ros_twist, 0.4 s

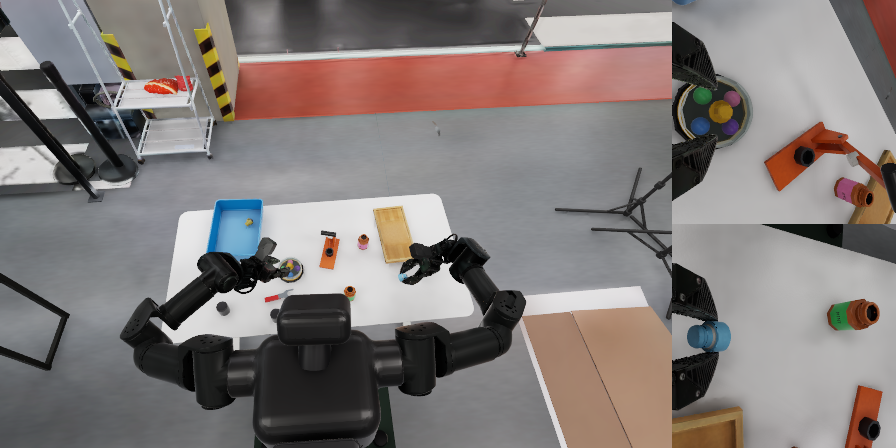R 415 -335 61, -2 55 -84, 100 5 1, 30. L 471 130 105, 49 -42 -77, -65 -76 0, 44. Camera -188 -29 1405, 54 -4 -84, -6 -100 1

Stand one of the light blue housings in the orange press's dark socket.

right_twist: {linear: {x: -0.088, y: 0.091, z: -0.055}, angular: {x: 0.95, y: -0.08, z: -0.45}}
right_gripper: {position: 0.000}
left_twist: {linear: {x: 0.000, y: 0.000, z: 0.000}, angular: {x: 0.00, y: 0.00, z: 0.00}}
left_gripper: {position: 0.044}
